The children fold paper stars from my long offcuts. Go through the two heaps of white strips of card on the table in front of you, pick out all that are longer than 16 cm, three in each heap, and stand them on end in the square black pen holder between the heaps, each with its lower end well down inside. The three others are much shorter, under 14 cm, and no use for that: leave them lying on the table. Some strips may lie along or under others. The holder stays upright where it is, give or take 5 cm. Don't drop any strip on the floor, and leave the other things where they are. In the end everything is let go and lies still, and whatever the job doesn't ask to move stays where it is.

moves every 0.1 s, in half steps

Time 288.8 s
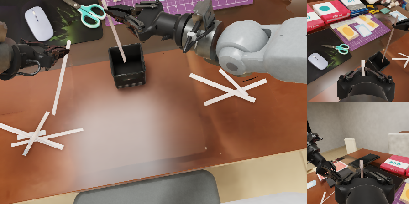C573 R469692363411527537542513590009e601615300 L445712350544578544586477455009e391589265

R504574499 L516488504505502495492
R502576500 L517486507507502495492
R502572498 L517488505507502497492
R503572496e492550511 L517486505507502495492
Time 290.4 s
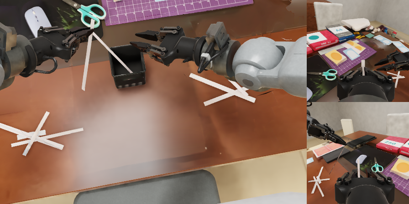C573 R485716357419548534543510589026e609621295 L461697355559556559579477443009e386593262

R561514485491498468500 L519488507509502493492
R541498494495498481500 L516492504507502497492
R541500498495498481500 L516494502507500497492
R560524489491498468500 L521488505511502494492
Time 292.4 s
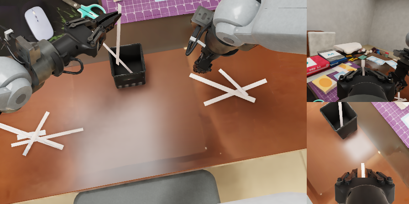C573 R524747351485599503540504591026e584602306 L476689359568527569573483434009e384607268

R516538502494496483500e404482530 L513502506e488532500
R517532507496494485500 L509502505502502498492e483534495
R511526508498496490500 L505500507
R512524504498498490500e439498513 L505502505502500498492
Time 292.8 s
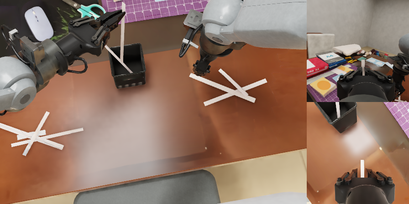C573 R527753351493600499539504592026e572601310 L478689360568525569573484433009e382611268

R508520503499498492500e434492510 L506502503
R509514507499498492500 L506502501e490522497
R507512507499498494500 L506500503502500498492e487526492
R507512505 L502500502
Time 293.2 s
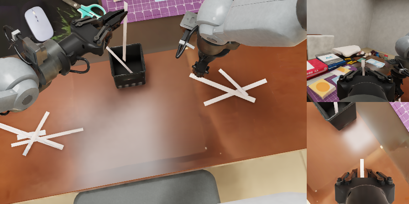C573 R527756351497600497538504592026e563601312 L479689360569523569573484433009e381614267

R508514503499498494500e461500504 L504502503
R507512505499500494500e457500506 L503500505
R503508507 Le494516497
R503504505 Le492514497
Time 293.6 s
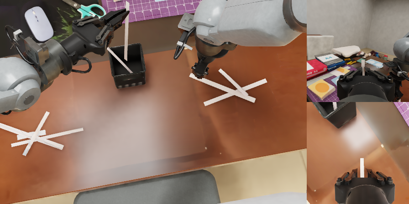C573 R528758351500600496538504592026e559601313 L480689361569523569572484433009e380615267

R503502505
R503502505
R501500504
R501500504
R501500504
R501500504
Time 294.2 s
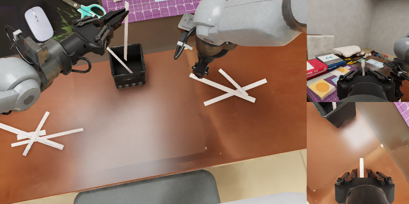C573 R528758351500600497538503592026e558601313 L480689361569523569573484433009e380616267

hold
hold
hold
R500522500 L500530498
R500542502 L500560498
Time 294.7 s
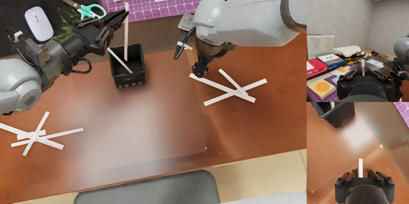C573 R528760352500600497538503592026e558603313 L480692361569523569573484433009e380619268

R500542498 L501562496
R500530498500500500495 L498558498e495558503
R498524500500500500495 L500564500e494570501
R498518500 L496558499
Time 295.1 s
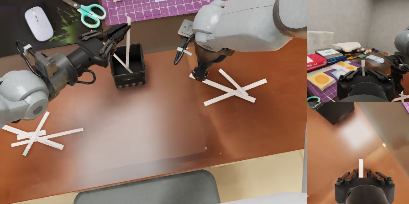C573 R529766351500600497538503592022e557608315 L480706360569524569573484433009e381629270

R496512499 L498550500
R496508499 L502550500
R496506499 L500554498e504552501
R496506501 L500544498e501548496
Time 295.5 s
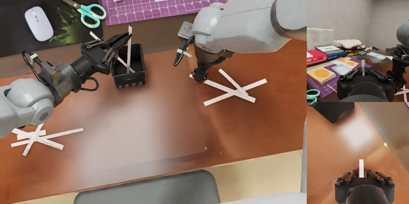C573 R529768351500600497538503592022e556610315 L480716360569523569573484433009e382637271

R496504501 L498520502502500498519
R496504501 L500506502502500498519
R496504499500500500494 L483492479501502504515
R496504499500500500494 L464484458500502510500
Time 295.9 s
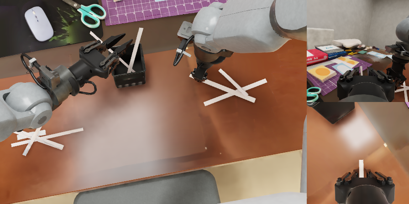C573 R529768351500600496539503592019e557610315 L477717358568524569573486433026e380638269

R496504499500500500480 L455488451499504522500
R498504502500500500483 L463492450497508532500e466444458
R500474500508500515489 L465492452499510536500e470444459
R500444500514500528489 L465496452499510534500
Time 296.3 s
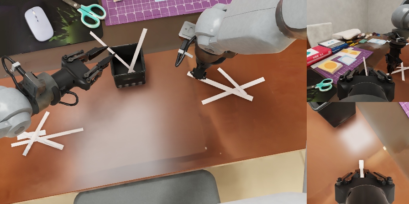C573 R527765352493600501537502593012e561608314 L469716348564541565571503429027e374627261

R511430492513504534489 L465500450497512534500
R509432497515504537490 L465504450495512536500
R500438498513504536490 L465506452495514534500
R491440503513502534490 L467508452497516532500
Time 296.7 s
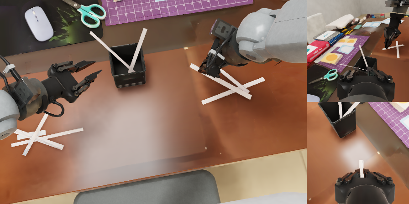C573 R526752353468594511537501593012e581600306 L462718339556559558561518423027e372616255

R485442504515502535490e602500453 L463514452495516534500
R486444502515502537490e603512451 L467514450493518533500
R499446496514504539490 L469516453493520531500
R516450490513504536490 L469518453493520531500e505470493
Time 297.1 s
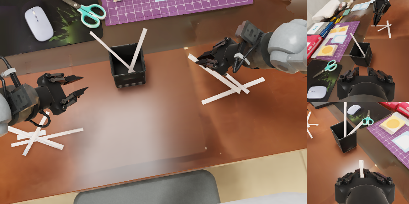C573 R524741354445581521536500593012e599601297 L455722330547574548545527415027e373608253

R520442487509504532490 L468522455493518531500e507474497
R513430492508504528490 L472520457492518527500
R502444498506504517490 L482514469493514517500
R488446502504504513490e539504459 L483512477496512516500
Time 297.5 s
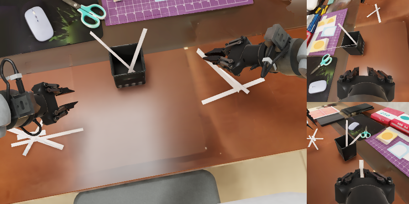C573 R527730353435571527538501592012e611602287 L450726323538584540531530410027e375603254

R469436501504502515490e534502461 L482516473493514517500
R461424506504502517490 L482518471493516517500
R473448504502502510490 L487510482496510512500
R465452505504502511490 L487512478494510511500
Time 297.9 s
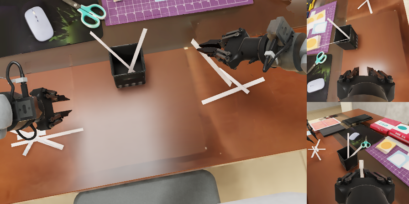C573 R522719354430565529540502592012e615601282 L447729318532589534520529406027e378600256

R455446503504502515490 L484518473493514517500
R445436506504502517490 L480520471491516519500
R461456504502502512490 L489512480494510511500
R457460502502500512490e511514496 L484514483494510511500
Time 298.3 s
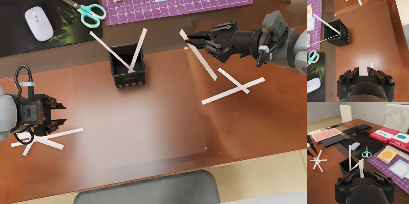C573 R513709355425558532541504591012e616601280 L444733314525593527509526404027e382597260

R447456504504502515490e508518499 L481520477492514515500
R437450505504502517490 L478522474491516517500
R456468499502500512490 L484516483494510511500
R453472501502500512490 L485518481492510511500
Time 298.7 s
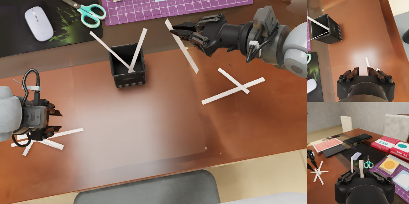C573 R504701358420549535543505590012e617604282 L441737310518596520498521402027e386596264

R441470503502502516490 L483524477490516515500e519502523
R429464501504500517490 L480526475490516515500e522504526
R450480494500498510490 L488518484495510509500
R448484496500498512490 L488520484493512509500
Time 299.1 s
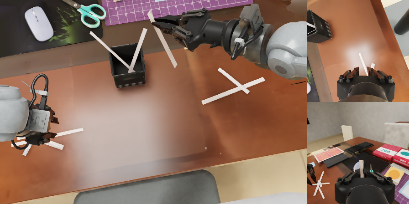C573 R494696359416540536543508590012e613605286 L438741306511598513487515402027e390596269

R435480502502500516490 L485526480490516513500
R430482506504500517490 L483528479490516515500
R451490503502500510490e482524528 L488520484492510511500
R459500502501500506490e484522524 L490520488493508507500
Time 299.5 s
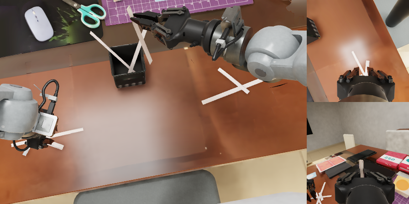C573 R483692360413531538543510590012e608609293 L436746303504600507477508403027e396597275

R461498504501500508490 L491524491493508505500
R461498502499500506490 L493524491495506505500
R469500503499500504490 L493518491495506505500
R473496502 L495514493495506505500
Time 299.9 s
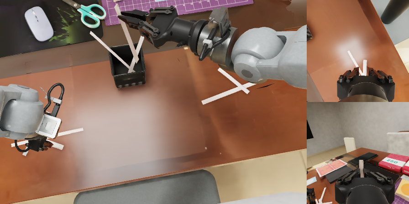C573 R476692361412528538542512590012e605611297 L435750301501600503472503404027e398600278

R479498503502500502490 L495512495497504504500
R482496501e501520506 L497510495e497512504
R484498502502500502490e504524503 L497508495498502502500
R489496504 L499508496496502501500
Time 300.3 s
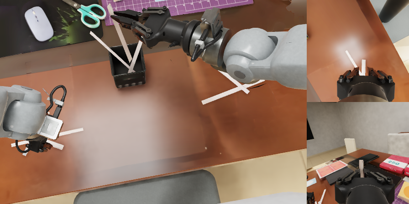C573 R473692361411526538542512590012e604614298 L434752300499600502471501404027e399601279

R491498505499500504490 L498508498498504502500
R489496504 L498506498
R490498502 L498504498
R494496499
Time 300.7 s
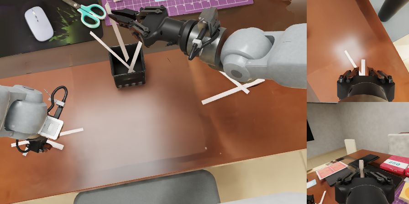C573 R471692362411525538542513590012e603615299 L434753300499600501470501405027e400602280

R498496500e506510499
R498496500e507510497
hold
hold
